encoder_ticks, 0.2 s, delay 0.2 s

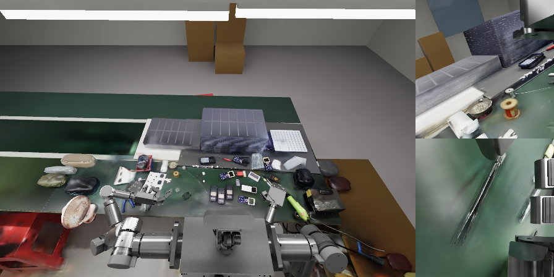R joints -136 104 -147 137 59 56 58, 344 -361 64, 21 1 -98, -51 85 -10, 27, tips -59 -72 132, -65 -107 130, -40 -121 127, -6 -90 64. L joints -81 -47 -129 91 -113 -125 -10, 362 426 119, 94 0 -35, 0 -100 1, 129, tips -62 47 147, -95 192 126, -74 219 119, -11 105 32. Camera -84 59 1220, 62 1 -78, 1 -100 -1
505,3230,373,3604,2714,2680,2713,27,-59,-72,132,-65,-107,130,-40,-121,127,-6,-90,64,1128,1512,578,3079,762,627,1932,129,-62,47,147,-95,192,126,-74,219,119,-11,105,32

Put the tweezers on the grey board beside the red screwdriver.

541,3222,503,3524,2787,2681,2744,30,-59,-72,132,-65,-106,130,-40,-120,126,-6,-90,64,1128,1512,578,3079,762,627,1932,129,-62,47,147,-95,192,126,-74,219,119,-11,105,32
